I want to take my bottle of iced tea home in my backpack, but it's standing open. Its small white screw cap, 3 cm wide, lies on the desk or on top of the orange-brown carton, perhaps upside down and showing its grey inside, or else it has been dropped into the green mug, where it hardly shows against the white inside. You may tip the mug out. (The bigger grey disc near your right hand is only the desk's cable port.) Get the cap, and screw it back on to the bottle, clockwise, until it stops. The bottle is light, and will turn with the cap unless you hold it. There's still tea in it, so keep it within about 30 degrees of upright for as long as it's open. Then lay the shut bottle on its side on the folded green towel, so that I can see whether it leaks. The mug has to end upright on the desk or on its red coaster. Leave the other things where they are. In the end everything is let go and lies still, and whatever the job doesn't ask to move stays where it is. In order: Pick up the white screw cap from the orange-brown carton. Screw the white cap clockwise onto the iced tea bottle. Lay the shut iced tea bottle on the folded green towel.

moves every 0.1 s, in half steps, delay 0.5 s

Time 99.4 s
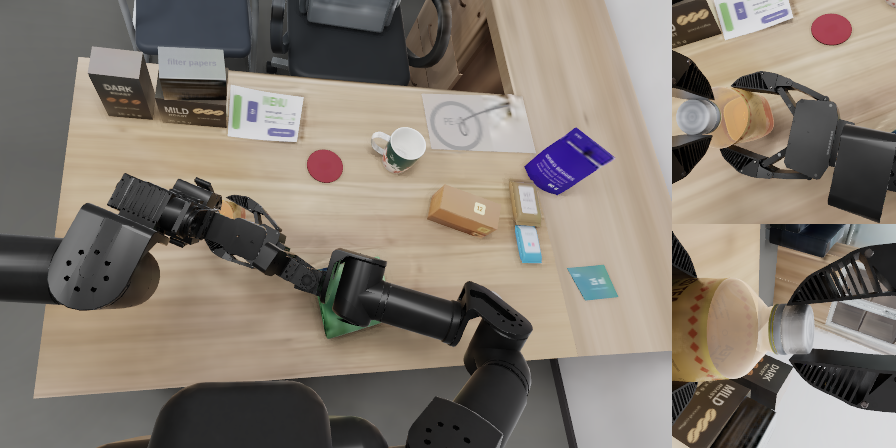C567 R482707327419517556549466580076e608675260 L484684317516594531460535415030e399636270

L496506503506544515490
L496506503506542515490
L497506505508542515490
L497506505508544515490
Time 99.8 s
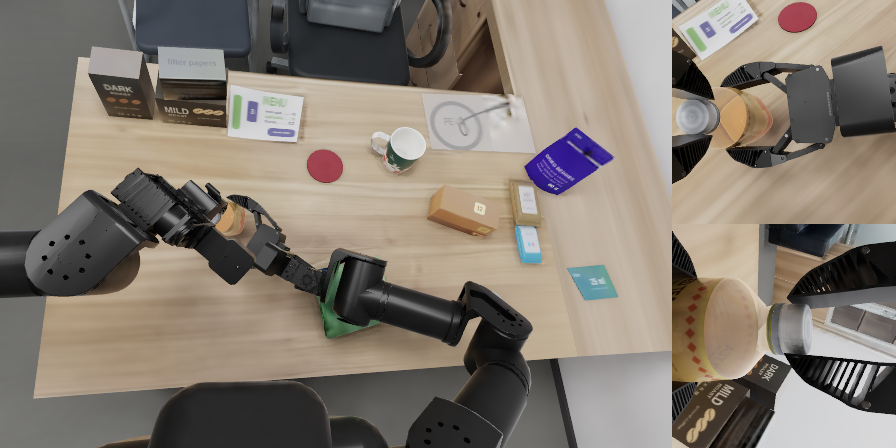C567 R482707327419517556549466580076e608675260 L484684317516594532431533436030e395634267

L496506503506544515490e505502505
L496506503506544515490e509504509
L498506502506544515490
L499506504506544515490
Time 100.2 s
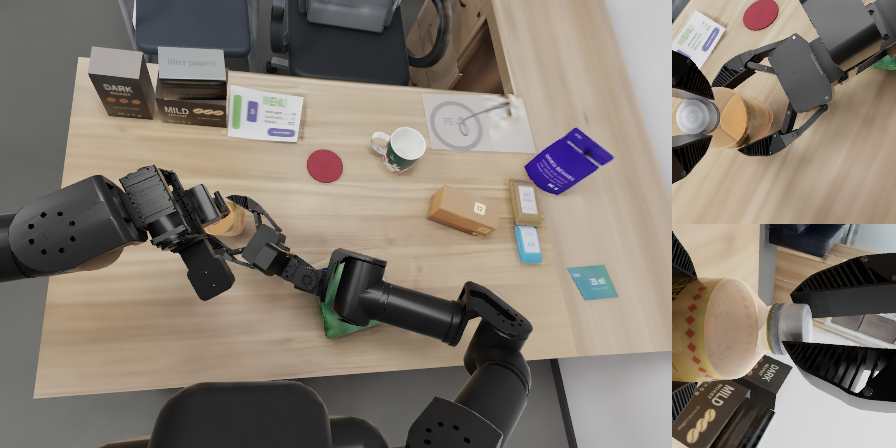C567 R482707326419517556549466580076e608675260 L484684316516593532411527464030e394632265

L499504504506544517490
L499504504506544517490
L499506504508544515490
L500500500500500500490
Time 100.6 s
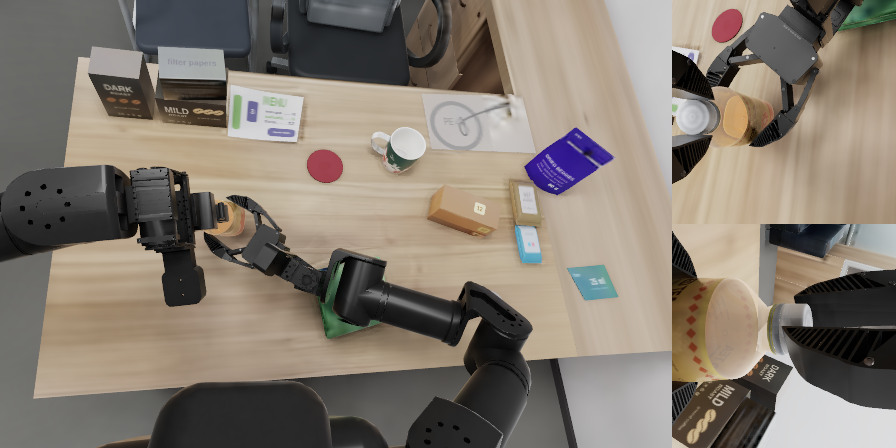C567 R482707326419517556548466581076e608675260 L483685317516593532402518498030e395631266

L500500500500500500490
L500504500502510502490
L500504500500506502490
hold
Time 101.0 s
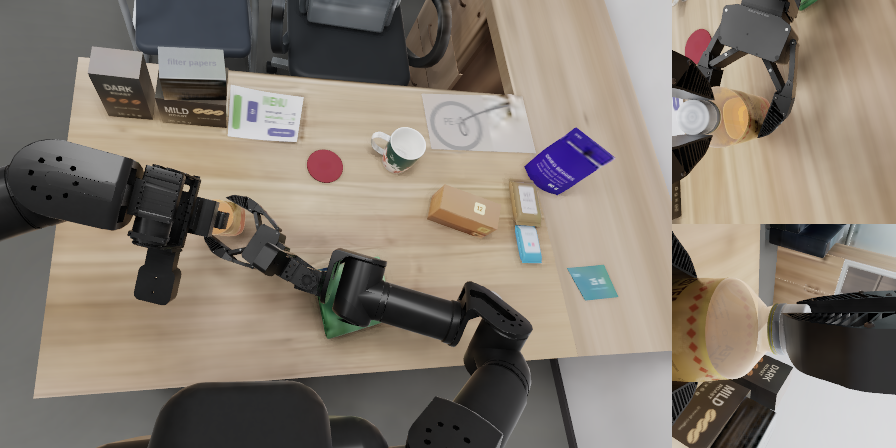C567 R482707327419517556549466580076e608675260 L483684317517593532405506531031e398629269

L500504500501508504490
L500504500503514506490
L502504500503516506490
L500504500503516506490
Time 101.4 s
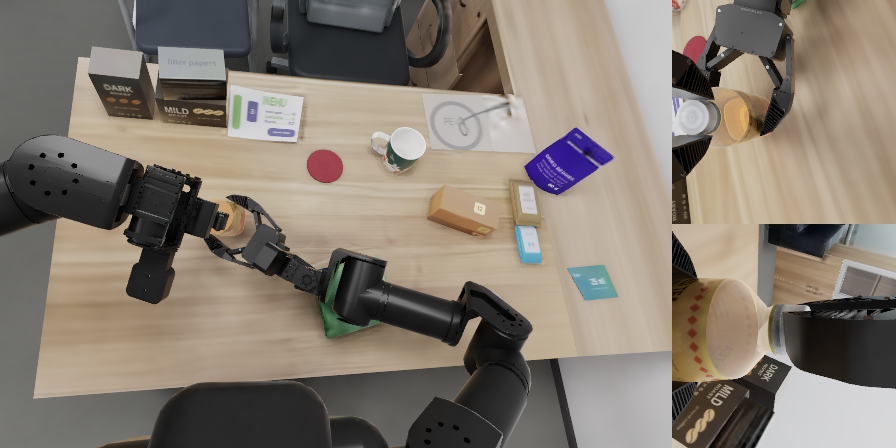C567 R482707326419517556549466581076e608675260 L483684317517593532405507531030e399628269

L500504500501510504490
hold
hold
hold
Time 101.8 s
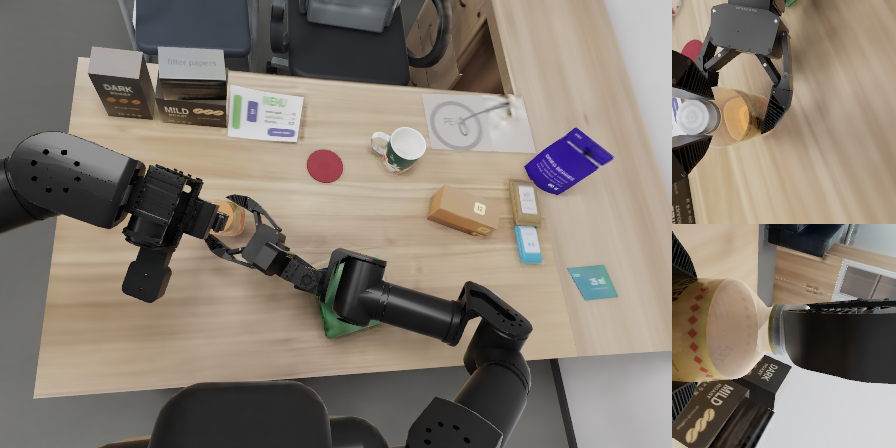C567 R482707327419517556549466580076e608675260 L483684317517593532407504538030e400628270

hold
hold
hold
hold
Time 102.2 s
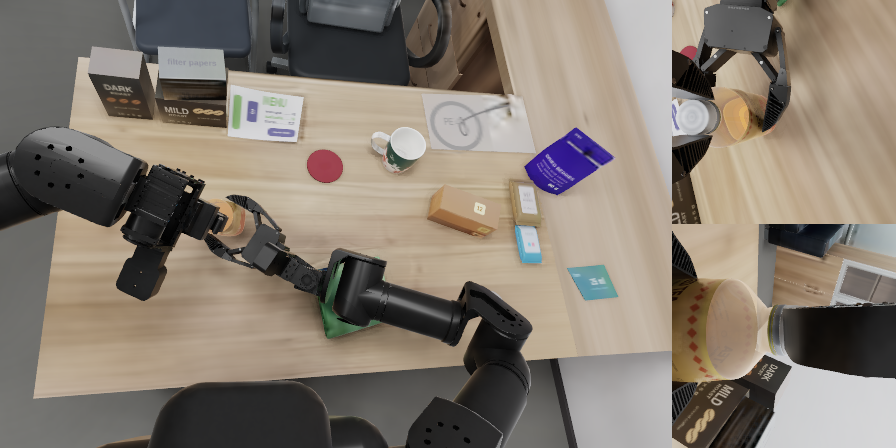C567 R482707326419517556549466580076e608675260 L483684317517593532409502542030e400627270

hold
L500498498
L499496496
L499494496
L499492496
R502504502 L500494498
R502506502 L500496498
R502506502
R502506502
R504504501
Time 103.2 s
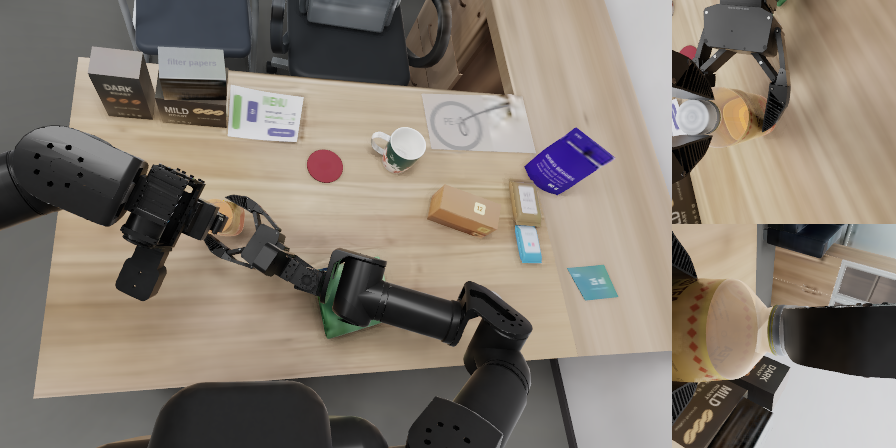C567 R481706326419516556548466581076e608675260 L483683317516594531409502541030e400627270

R502504502 L502496498
R502504502
R502504502
R502504502
R502504502 L502498500500500500526
R502504502 L502498500500500500526
R502504502 L502498500500500500522
R497494496 L498504502500498500509
R498492498 L498504502
R498494498 L498504500
L498504500
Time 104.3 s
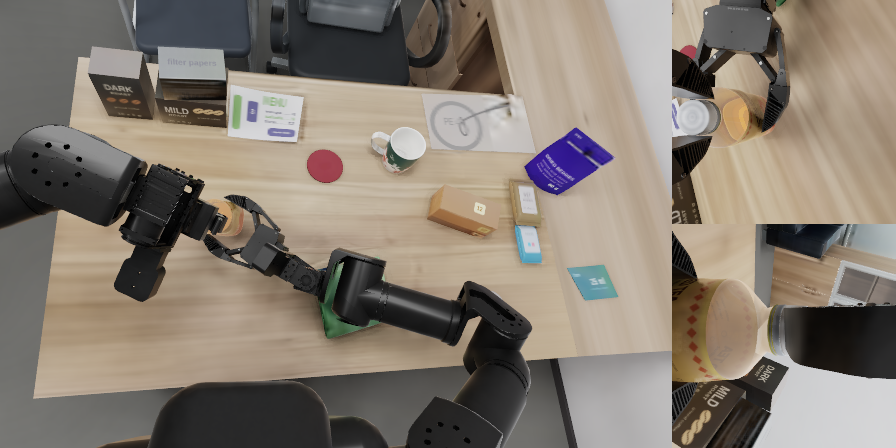C567 R482708327419518556548466580076e608675260 L483682316517593531409502542046e400626270

hold
L495490497
L495478493
L487458492
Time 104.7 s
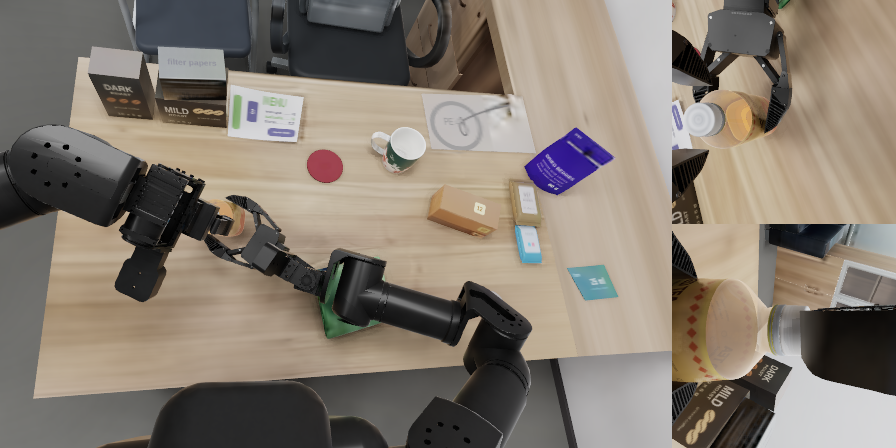C567 R482707326419517556548466581076e608675260 L483682316517593532409502542054e400626270

L478442489
L459430496
L446424502
L441434510
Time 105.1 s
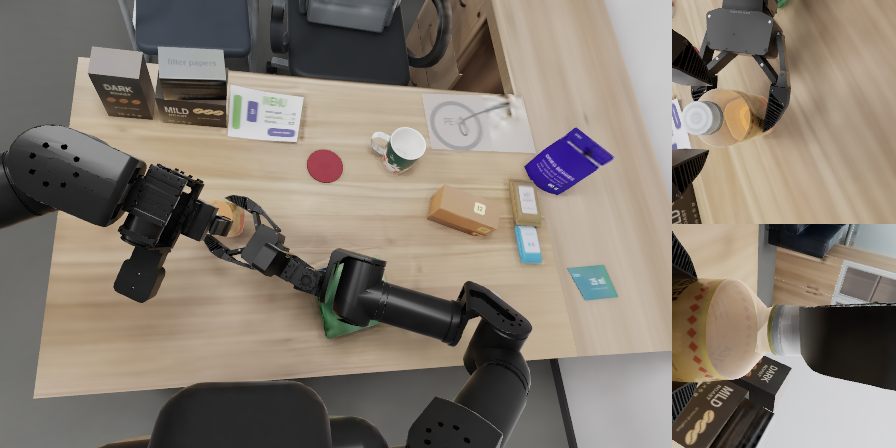C567 R482707326419517556548466581076e608675260 L482681315516594531409502541054e399625269

L443448512
L455466510
L469476510e493502493
L486488504e498506500
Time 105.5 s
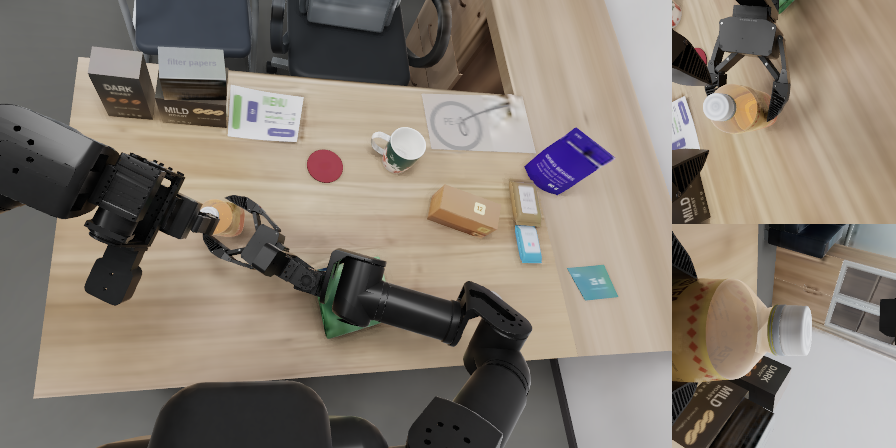C567 R482707326419517556548466581076e608675260 L474669313516594530409502542054e396621265

L498496502
hold
hold
hold
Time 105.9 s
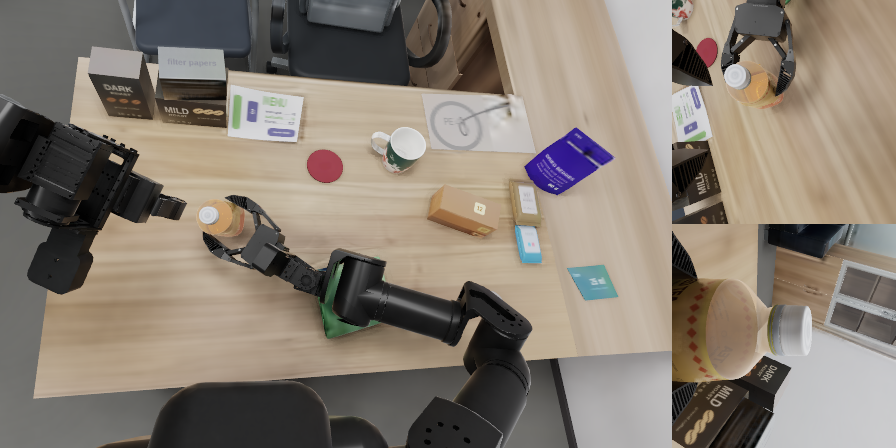C567 R482707326419517556548466581076e608675260 L465661315516594532409501541054e393618261

R508502497503498495490
R515502494505496493490
R523506489505494489490
R526506486506494487490
R526506486506494487490
R520506487505494491490
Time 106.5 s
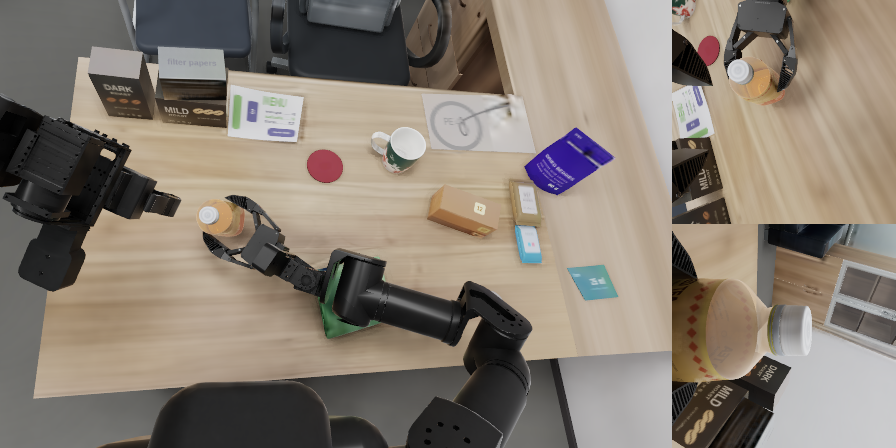C567 R482706326419517556548465580076e609674259 L465661316516593532409502541054e393619261

R523506489507494491490
R524506487506492487490
R526506486506492487490
R527504488507494489490
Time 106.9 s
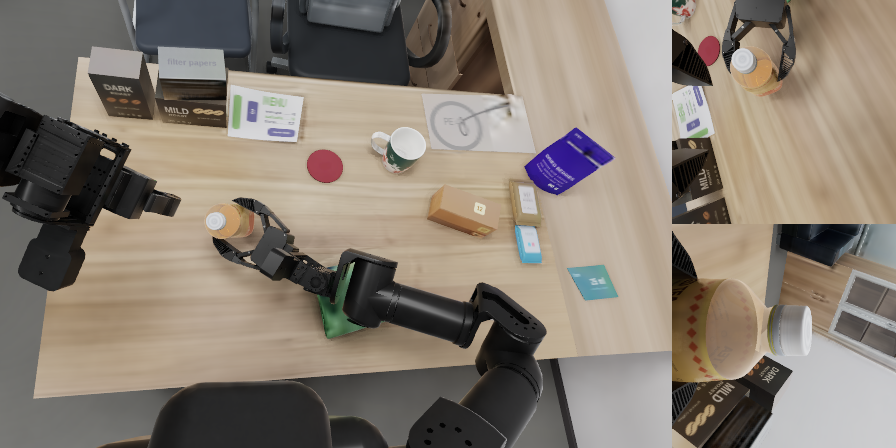C567 R488707324418521553541457580076e613670258 L465661316516593532409502541054e393619261

R526508486506494487490
R515506492503496492490
R517504492503496494490
R523506489507494489490
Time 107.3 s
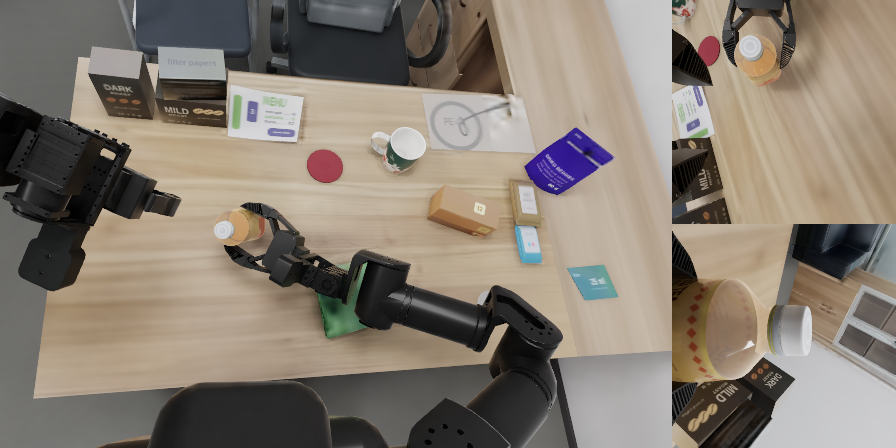C567 R492707322417524550534450580076e616667256 L465661316516593532409502541054e393619261

R529508488506494487490
R526506486506492487490
R528506486506492487490
R517504492503496494490
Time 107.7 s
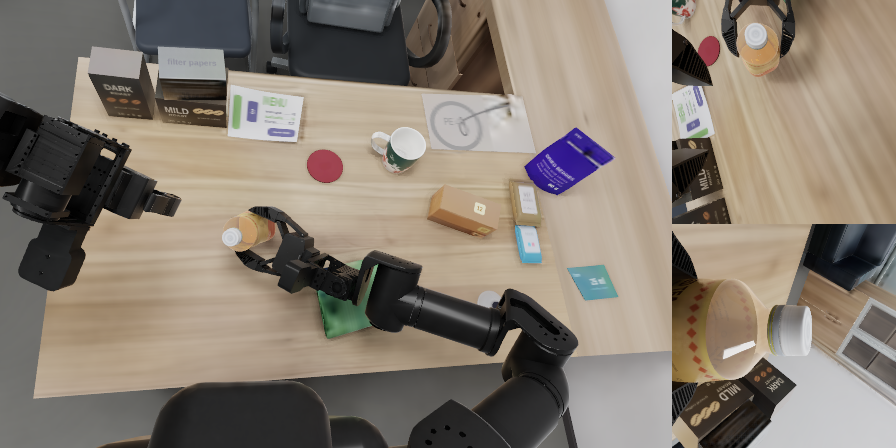C567 R496707320417528548528446579076e620663253 L465661316516593532409502541054e393619261

R517506492503496494490
R523506489507494489490
R529506488506494487490
R526506486506494487490
